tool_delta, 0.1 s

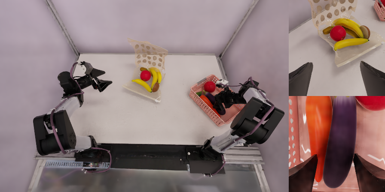R 448 785 400, -36 81 46, 79 1 61, 60. L -215 622 487, 81 1 58, 58 -1 -81, 80. Camera 838, 0 87 50, 100 1 0

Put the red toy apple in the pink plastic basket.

R546487455501502508503 L500500500500500500501
